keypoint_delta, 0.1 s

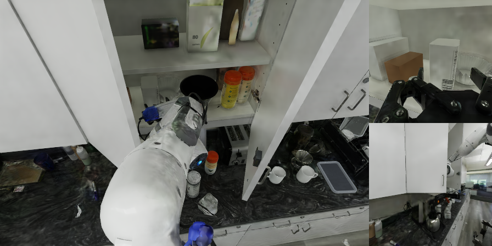R -116 526 632, -46 8 88, 89 0 46, 87. Camera 1166, 0 72 70, 100 0 0

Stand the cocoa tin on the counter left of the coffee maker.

R498500505496503499505501503
